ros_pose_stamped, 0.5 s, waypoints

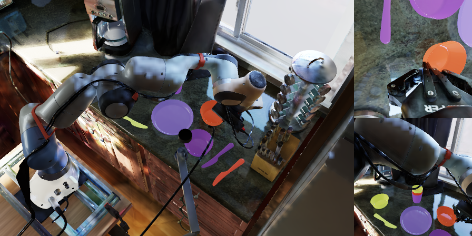R 599 -388 49, -1 25 -97, 1 97 25, 2. Camera -148 -750 1292, 42 35 -84, 65 -76 0
pose: {position: {x: 0.5993, y: -0.3882, z: 0.0494}, orientation: {x: -0.005, y: -0.992, z: -0.127, w: 0.007}}
gripper: {position: 0.0022}

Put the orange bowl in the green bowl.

pose: {position: {x: 0.5791, y: -0.3559, z: 0.1119}, orientation: {x: -0.001, y: -0.992, z: -0.128, w: -0.001}}
gripper: {position: 0.0000}
